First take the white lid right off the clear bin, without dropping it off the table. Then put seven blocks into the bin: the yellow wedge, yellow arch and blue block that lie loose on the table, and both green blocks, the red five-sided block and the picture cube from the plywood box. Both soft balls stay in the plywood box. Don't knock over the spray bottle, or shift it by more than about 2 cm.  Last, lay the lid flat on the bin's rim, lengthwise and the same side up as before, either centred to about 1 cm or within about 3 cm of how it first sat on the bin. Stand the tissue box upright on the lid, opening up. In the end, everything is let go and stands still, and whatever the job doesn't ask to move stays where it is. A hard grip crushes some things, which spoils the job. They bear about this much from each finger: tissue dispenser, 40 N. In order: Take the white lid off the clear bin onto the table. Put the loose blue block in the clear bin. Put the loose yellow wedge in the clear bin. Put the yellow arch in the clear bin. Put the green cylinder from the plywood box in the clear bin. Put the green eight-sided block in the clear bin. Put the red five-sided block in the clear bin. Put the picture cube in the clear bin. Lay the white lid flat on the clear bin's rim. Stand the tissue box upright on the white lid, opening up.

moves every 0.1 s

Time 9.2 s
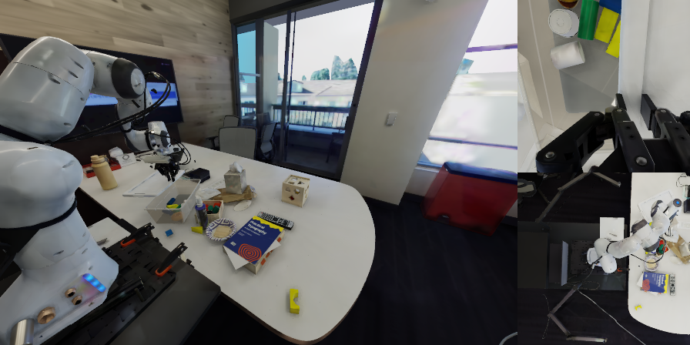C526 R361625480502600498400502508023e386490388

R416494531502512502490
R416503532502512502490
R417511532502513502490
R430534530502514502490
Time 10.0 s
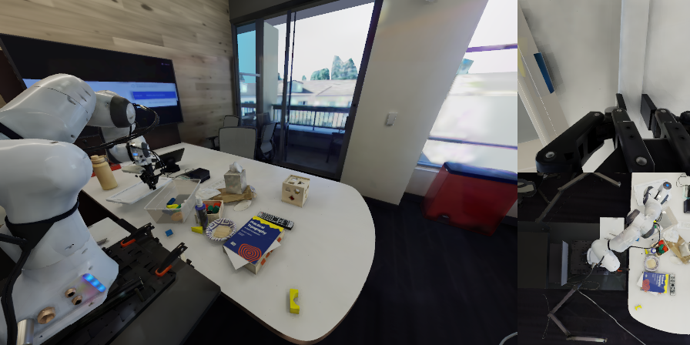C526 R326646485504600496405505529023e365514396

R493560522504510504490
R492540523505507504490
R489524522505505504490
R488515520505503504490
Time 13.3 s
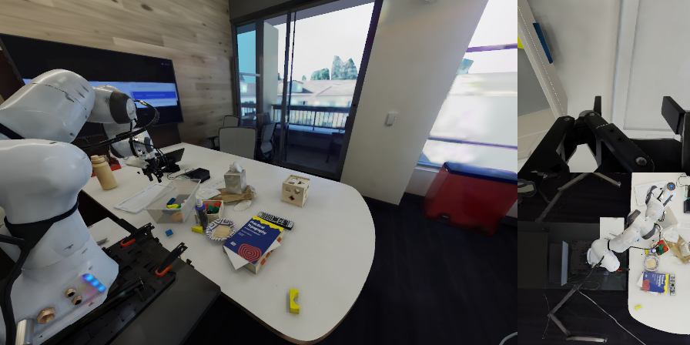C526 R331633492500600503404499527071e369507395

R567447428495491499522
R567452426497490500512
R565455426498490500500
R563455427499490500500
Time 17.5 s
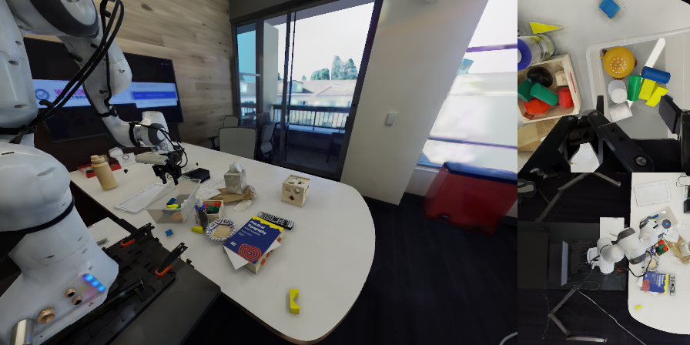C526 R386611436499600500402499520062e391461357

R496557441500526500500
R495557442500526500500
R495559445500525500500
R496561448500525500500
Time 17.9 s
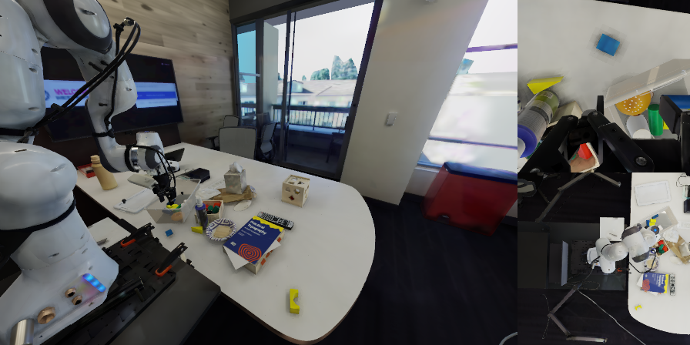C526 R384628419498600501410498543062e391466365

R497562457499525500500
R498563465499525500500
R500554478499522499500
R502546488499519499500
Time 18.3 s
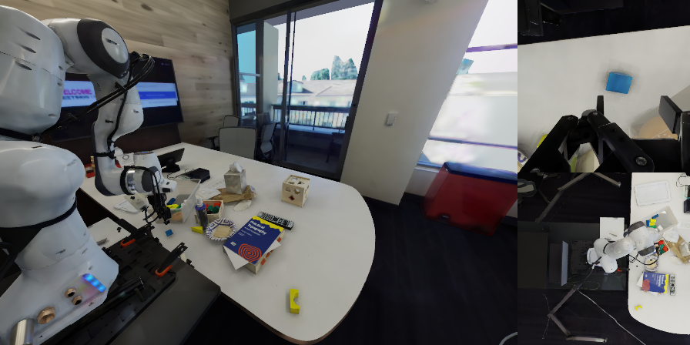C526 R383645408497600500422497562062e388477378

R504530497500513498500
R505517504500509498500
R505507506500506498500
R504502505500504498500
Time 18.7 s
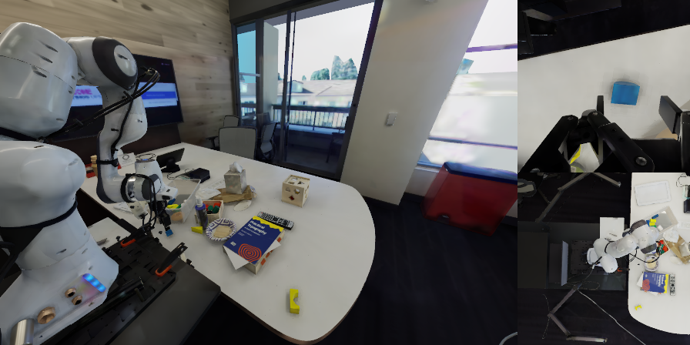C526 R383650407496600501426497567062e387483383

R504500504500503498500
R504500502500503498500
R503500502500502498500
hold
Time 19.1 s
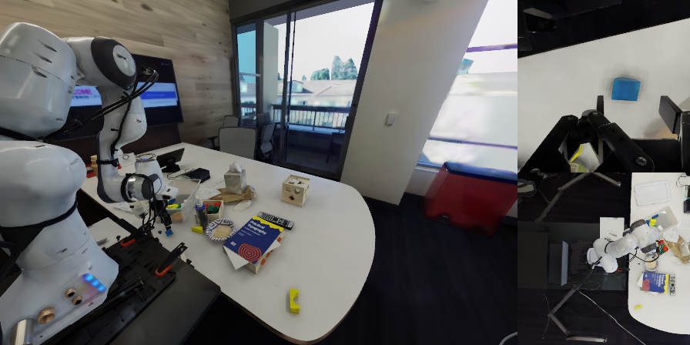C526 R384650408498600501428498569062e386483383

hold
hold
hold
hold
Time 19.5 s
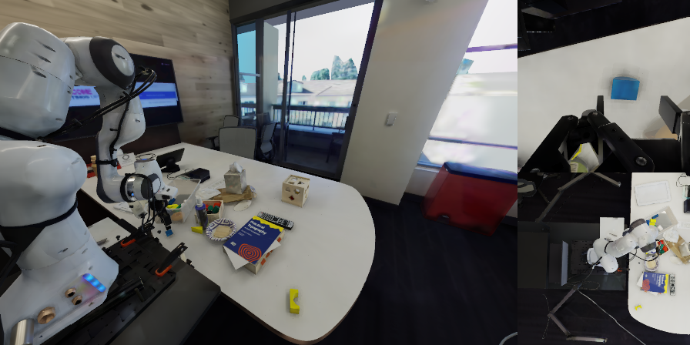C526 R384650408498600501428498569062e385483384

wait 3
R500511501499501500500
R500520502
R500521503
R499524503
R498523503
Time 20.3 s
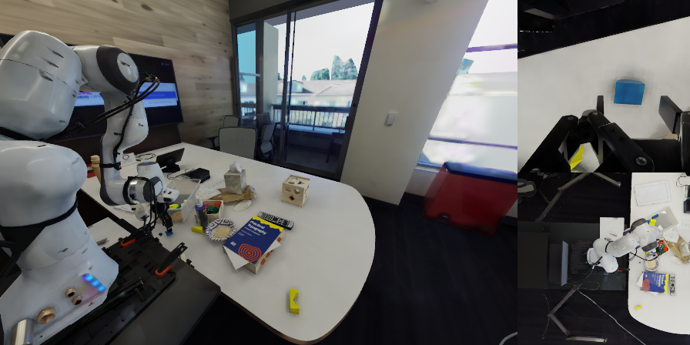C526 R384655408499600499428499570062e385487387

R498522503
R498519503
R498517502
R498514502
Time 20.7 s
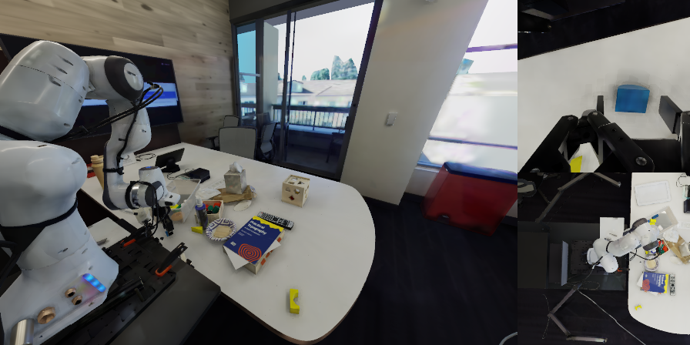C526 R384660408499600499429500570062e385492390

R498513502
R498512501
R498511501
R498508501
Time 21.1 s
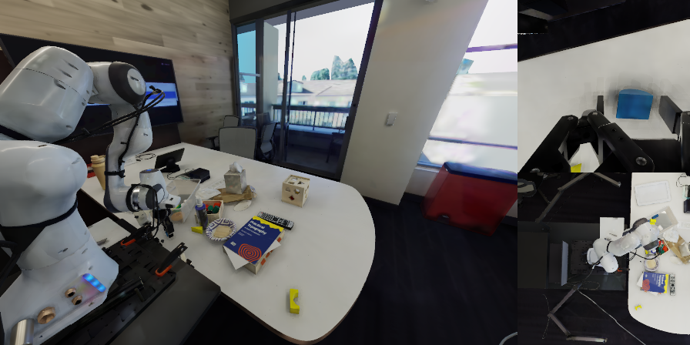C526 R384663408498600499429499570062e385495391

R499506502
R499503502
R499502502
R499501502
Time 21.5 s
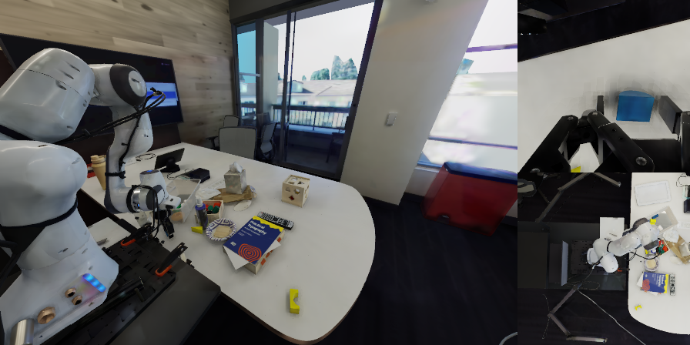C526 R384664408498600499429499570062e385496392

R499501501
hold
hold
hold
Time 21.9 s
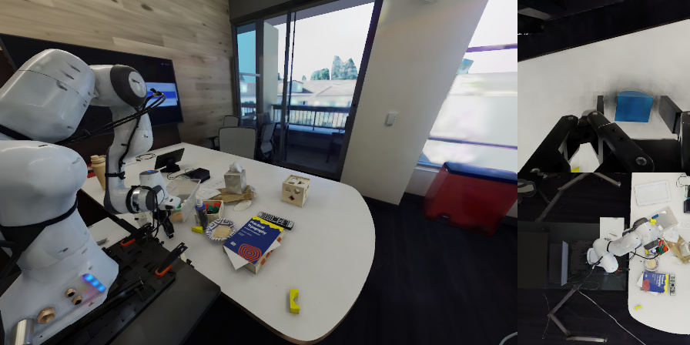C526 R383664408498600500429499570062e385497392

hold
hold
R501500501500500500461
R500500501500500500461
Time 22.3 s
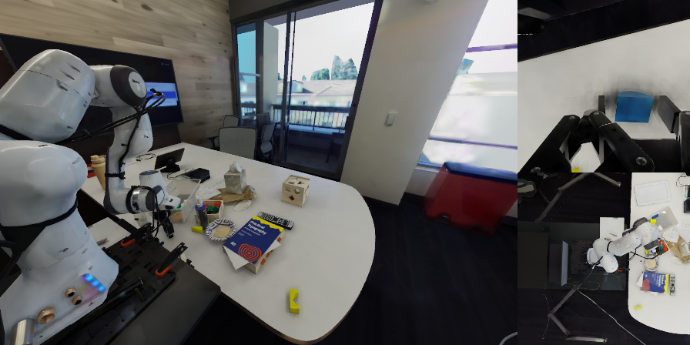C526 R384664409498600500429499570054e385497392

R500500500500500500463
R500500500500500500474
R500500500500500500483
R500500499500500500486
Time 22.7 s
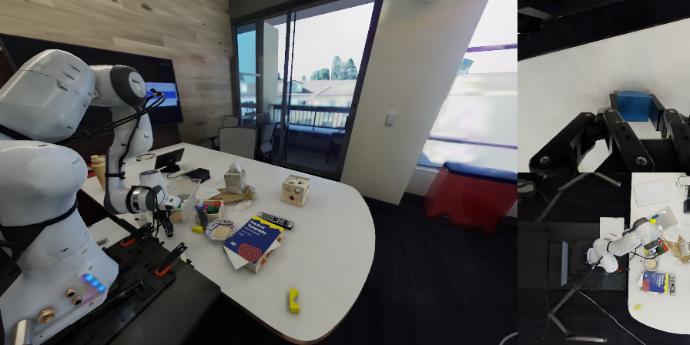C526 R384664409499600501429499570036e385496392

R500500499500500500486
R500500499500500500486
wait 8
R499487497
R499475495
R499452495501502501490
R499430496501503501490
R499410497502505501490
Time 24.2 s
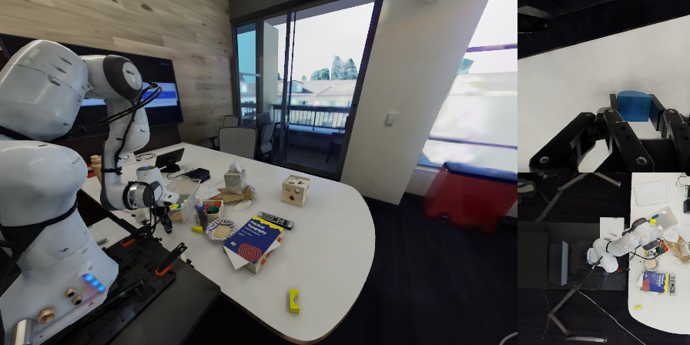C526 R383656409499600503429497571036e385488387

R499398495501506502490
R495398506500507503490
R494402517501508503490
R492431539501508502490
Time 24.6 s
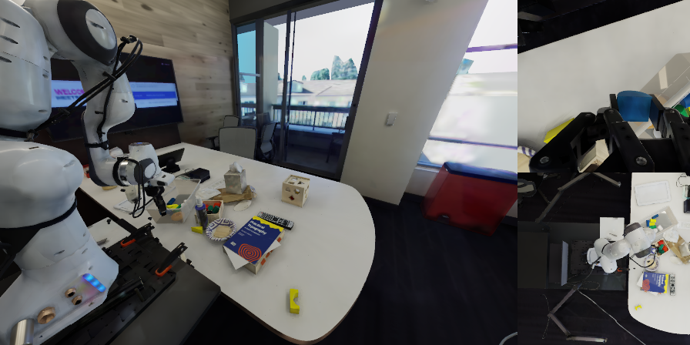C526 R380631415495600506434492575036e388469369

R490461556501508501490
R486493567500508501490
R481515577500507502490
R479529582499507503490
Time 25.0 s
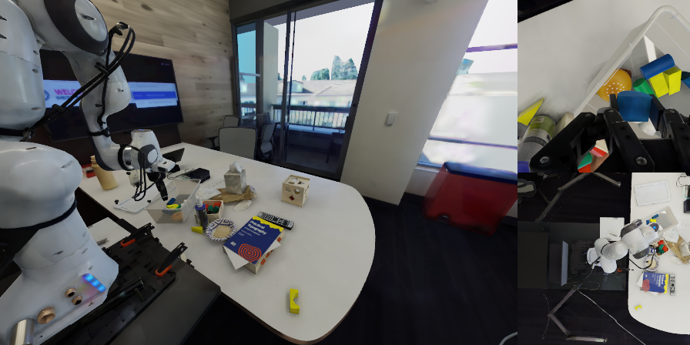C526 R376624434495599510439489578036e387467367

R479536585499507503490
R482539588499507502490
R483538590499507501490
R483537591499506501490
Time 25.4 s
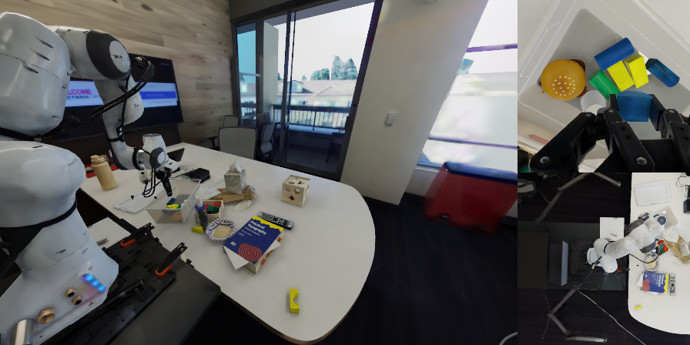C526 R369634457493599512443486581036e385481381

R483536591500506501490
R484541588500507501490
R486547584500507501490
R492553562500507501490
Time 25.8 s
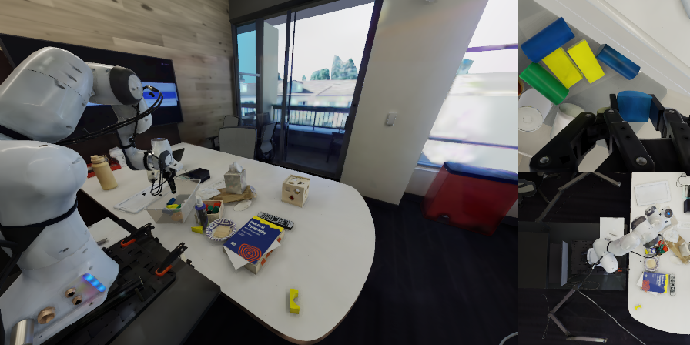C526 R363644479491599514447483583036e381497392

R498557543500507501490
R503549525500505500490
R506537516500504500490
R507524514501503500490
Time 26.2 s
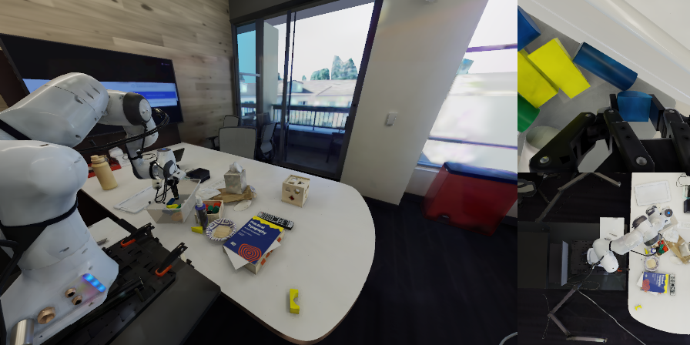C526 R362660484491599514450484585036e380513398

R506516513501503500490
R506508512
R506502511
R506499510
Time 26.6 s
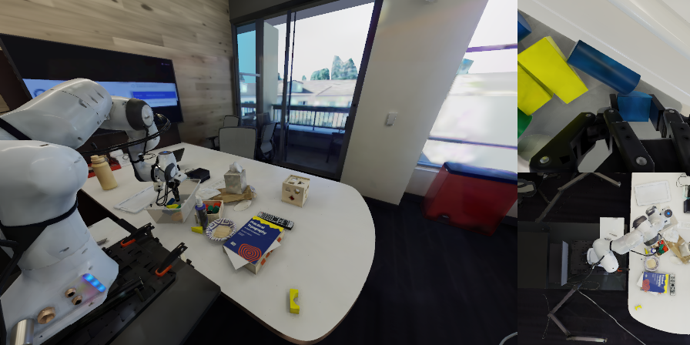C526 R362663485491599514450483585036e380516399

R506499509
R506499508500502500514
R506499508500502500508
R506499506500502499508
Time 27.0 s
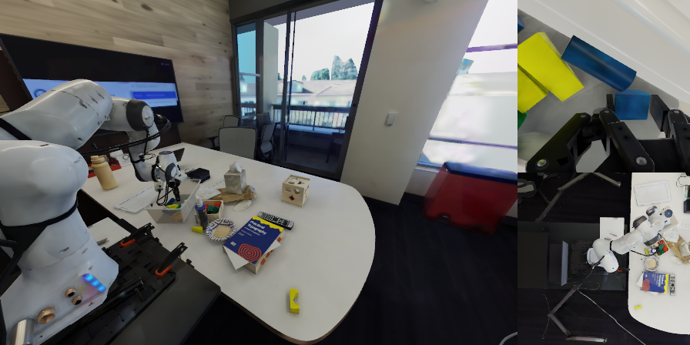C526 R362663487491598515451482586043e380517399

R505499503
R503499501
hold
R499499498
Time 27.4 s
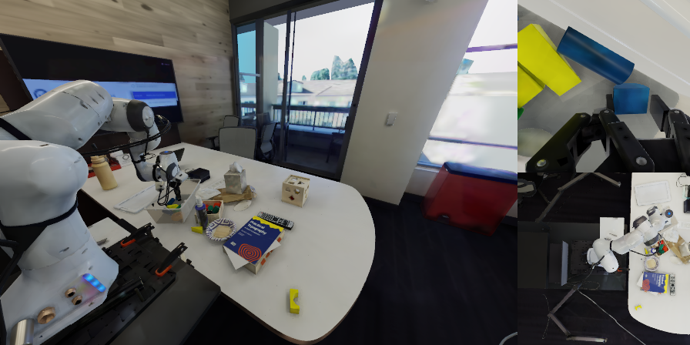C526 R363663488492598515452482586044e380518399

R499499498
R499499498
hold
hold
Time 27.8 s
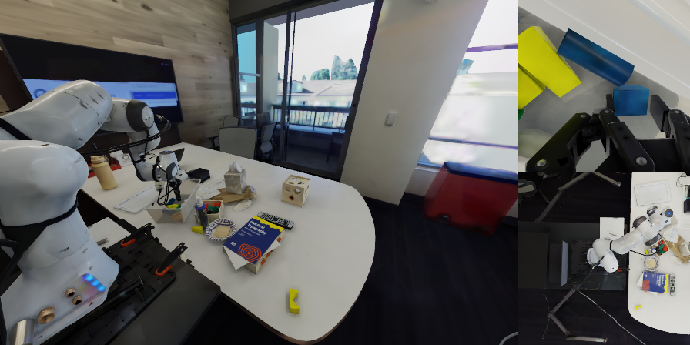C526 R363663487492599515452483586044e380517399

hold
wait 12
R501486499
R501474498
R501452497499504499500
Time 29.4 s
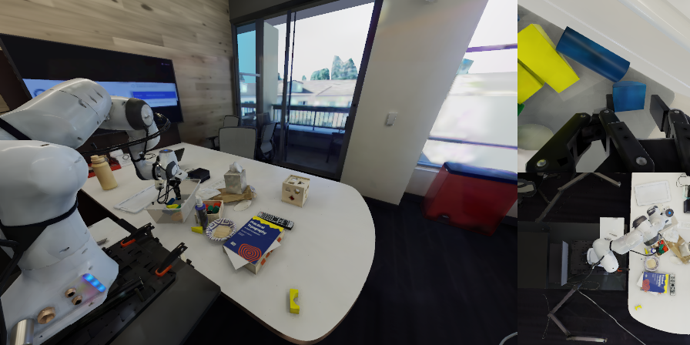C526 R363660488492599515452483586044e379514398

R501435495498507498500
R509425481497510496480
R516423466497513494480
R528438443497514494482
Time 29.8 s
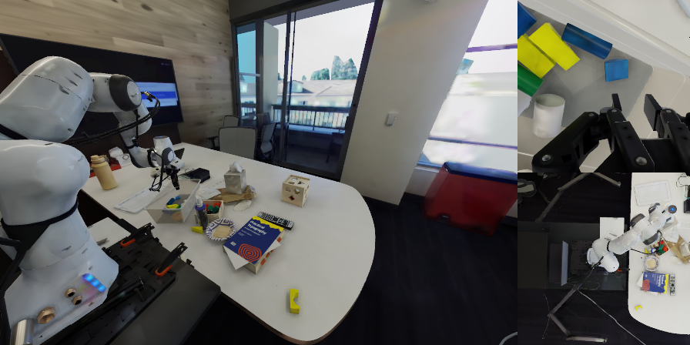C526 R367640487498599514460486591027e377499393

R536455427497513495492
R542471415496512496500
R545481413498512496500
R544484415499512496500
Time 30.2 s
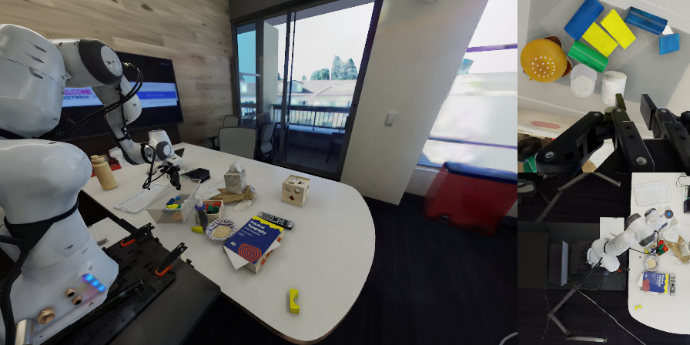C526 R380632465507599508472494596023e375482383

R542485418500511496500
R539483420501510496500
R539482423501510496500
R539483424501510496500
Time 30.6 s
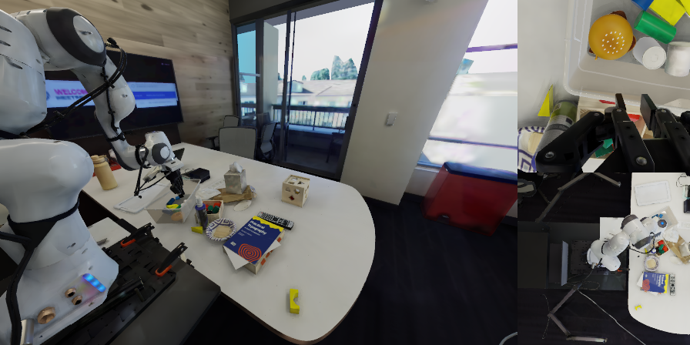C526 R395629441513599504485498599023e375473374

R538484425502510496500
R535501431502511496500
R532518436501512495500
R522541456501511495500
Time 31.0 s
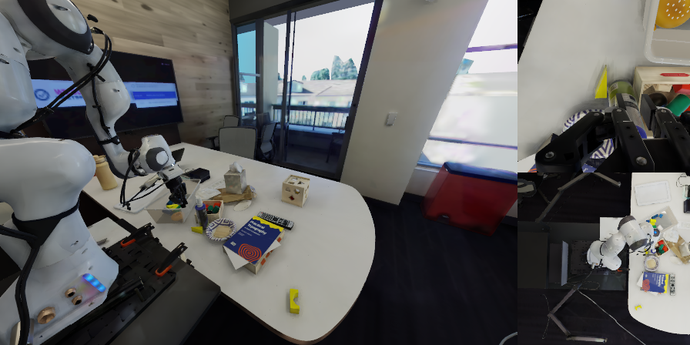C526 R407629418518598499499501600023e375469369

R516559475501510494500
R509561494501508494500
R506560504501506495500
R503544512502503496500
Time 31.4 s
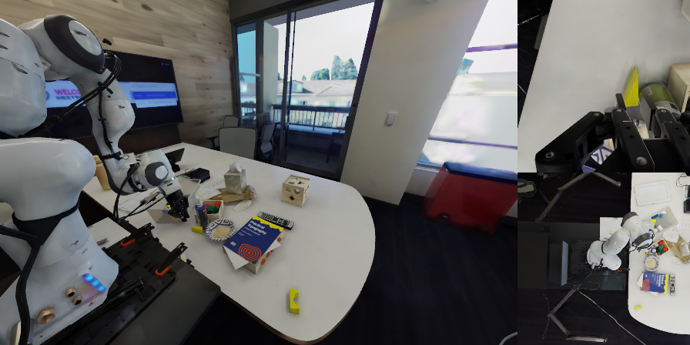C526 R410642410523597495509503600023e371478378

R503529516503500498500
R502517517503499499500
R501510516503499500500
R499508515503499500500
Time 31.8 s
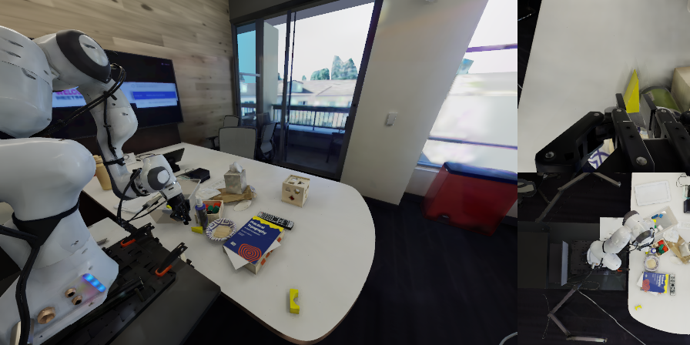C526 R410646411524597495510503599023e369483383

R499507513503499500500
R499507510502498500500
R500507506
R501505503
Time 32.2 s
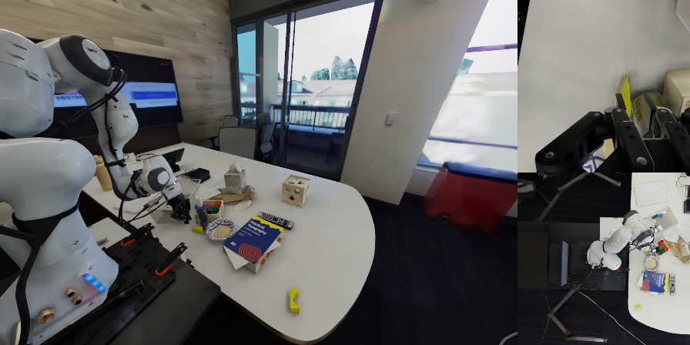C526 R410648414524597497510500600023e368485384

R502502501
R502499500
R501498500
R500498500
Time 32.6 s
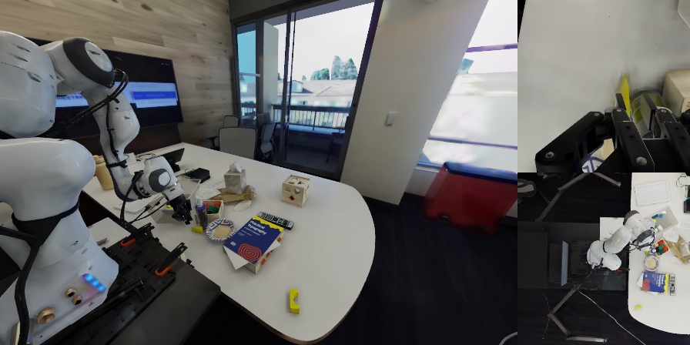C526 R411649414525597497509501600023e369486385

R499498500
R498498499
R498498499
R499498499
R499497499
R499497499
R499497499
R499498499
R499498498
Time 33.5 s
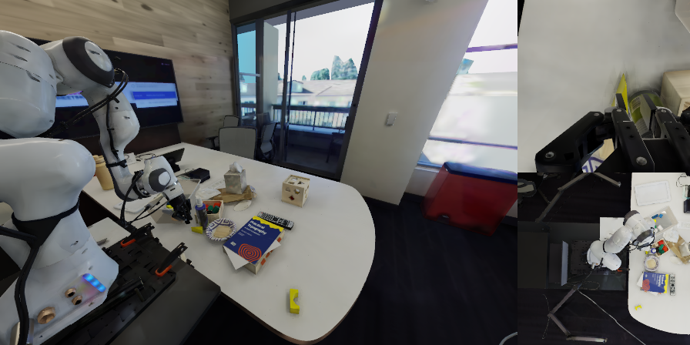C526 R410649414524597498508500600023e369486384

R500499497
R500499497
R500499497
R500499498
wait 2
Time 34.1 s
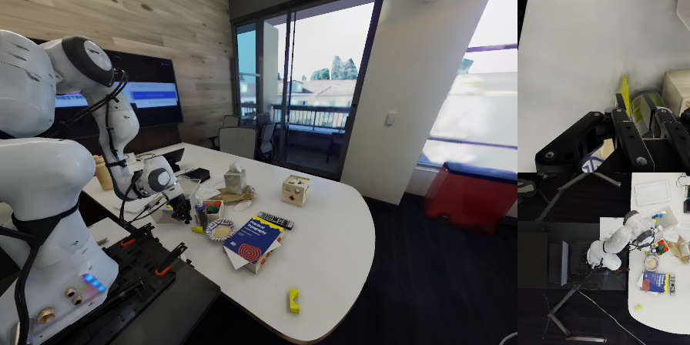C526 R410648414524597498509500600023e369485384

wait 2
R503511501500501500500
R505519502
R506521502
R507526504
R508528506
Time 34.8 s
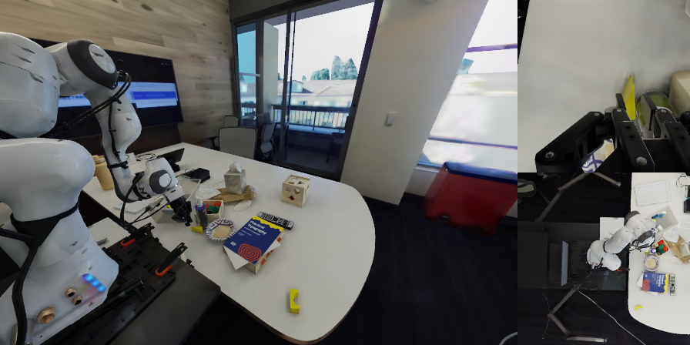C526 R411651412524597496510502599023e370487386

R507528507
R506527508
R505525507
R505523507
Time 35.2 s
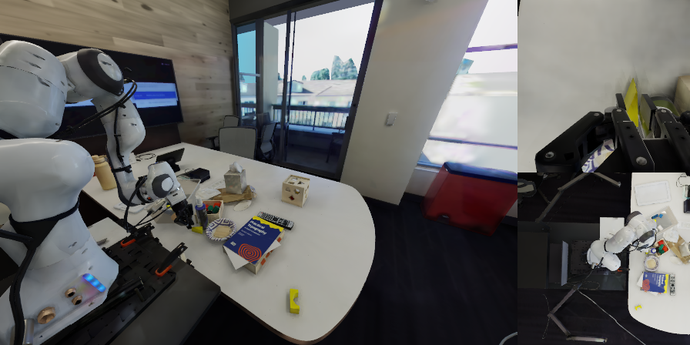C526 R412655412524597496510502599023e371492389

R504522506
R504521506
R504520505
R503518506
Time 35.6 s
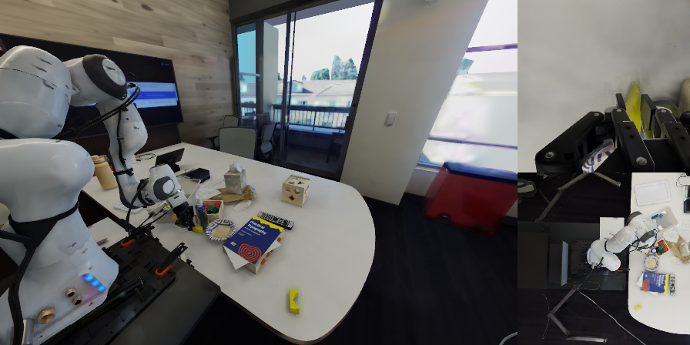C526 R413658412524597496510502599023e372494390

R502515506
R502513506
R501511506
R501511506
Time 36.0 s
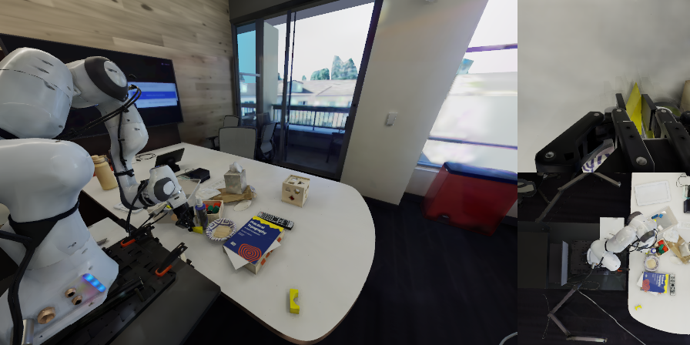C526 R413659412524597496510502600023e372496391

R501511506
R502510505
R502508503
R501505502
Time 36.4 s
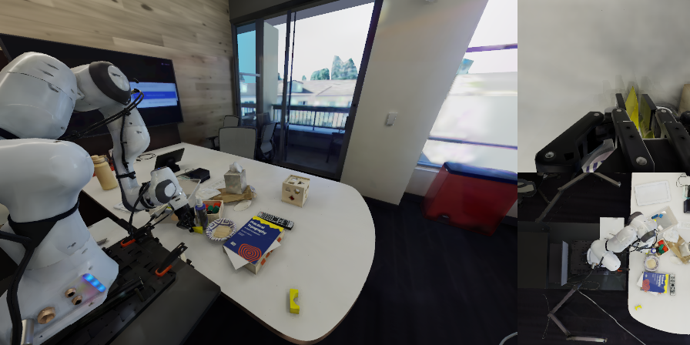C526 R413662413524597497509500600023e372498392

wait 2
R499497500
R499497500
R499497499
R499497499
R499497499
R499497499
R499497499
R499497499
R500497499
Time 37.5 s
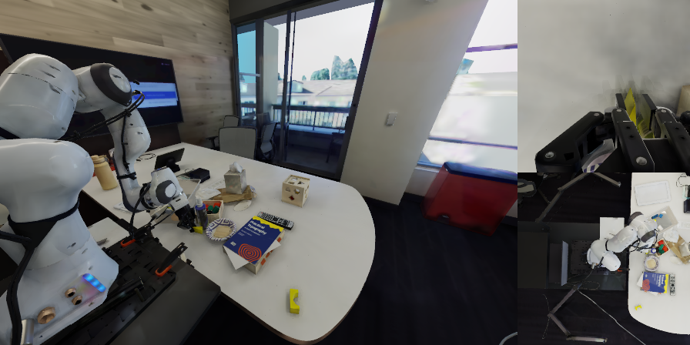C526 R413662414524597498509500600023e372499393

R500498498
R500498497
R500499497
R500499497
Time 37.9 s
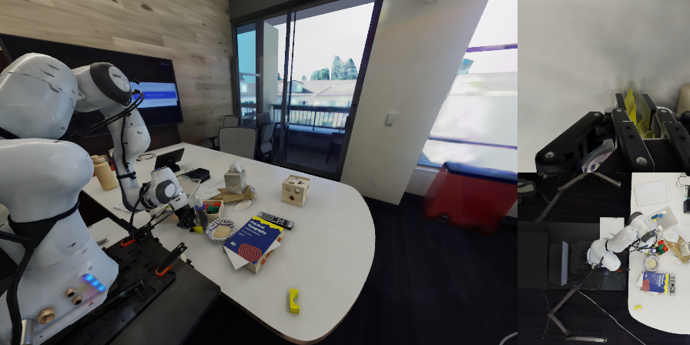C526 R413662414524597498509500600023e372498392

hold
hold
hold
hold
hold
